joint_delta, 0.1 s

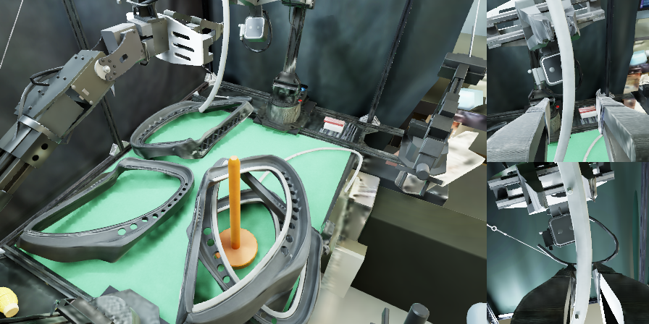R joints 3 -15 -9 -2 21 -170, -36 13 584, -6 100 2, -99 -6 13, 11. L joints -2 -30 7 -12 24 12, -34 71 540, -13 -99 -2, -99 13 -2, 33. Camera -335 523 723, 34 -65 -68, -89 -47 1

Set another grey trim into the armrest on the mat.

R500501499500500500489 L498511493504495498499
